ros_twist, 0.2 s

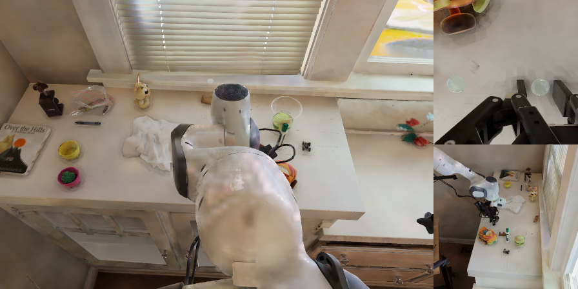R 537 -154 12, -1 0 -100, -33 94 1, 35. Camera 147 5 775, 55 -18 -82, -30 -95 0

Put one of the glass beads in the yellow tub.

twist: {linear: {x: 0.001, y: -0.001, z: 0.003}, angular: {x: -0.01, y: 0.00, z: -0.02}}
gripper: {position: 0.000}
